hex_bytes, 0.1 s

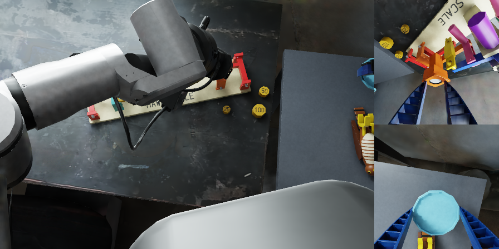R 431 792 355, -1 97 25, 100 0 6, 80. L 48 727 363, 25 89 39, -84 0 54, 31. Camera 869, 0 96 29, 100 0 0

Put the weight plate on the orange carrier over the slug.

8008008008008008009EA8038057A8800800800B37
